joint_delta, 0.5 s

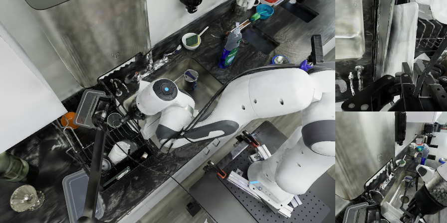R joints 16 4 17 -129 -4 162 34, 542 354 387, 42 25 -88, -10 97 22, 6. Camera 139 476 1204, 35 -29 -89, -64 -77 0

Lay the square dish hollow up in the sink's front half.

R507356503565560300467494
